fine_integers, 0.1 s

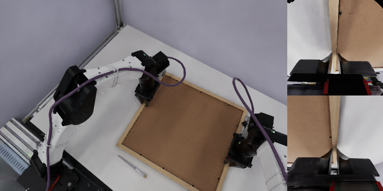R 398 -221 25, 5 0 -100, 7 -100 1, 15. L 423 180 25, 8 -7 -99, 9 -99 8, 21. Camera 137 -6 756, 37 26 -89, 57 -82 0
39818,-22058,2502,31348,1146,811,1524,42343,17954,2515,30587,1476,1171,2089

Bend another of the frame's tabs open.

38915,-22274,303,31267,1011,117,0,42002,18165,2675,27964,1260,895,0
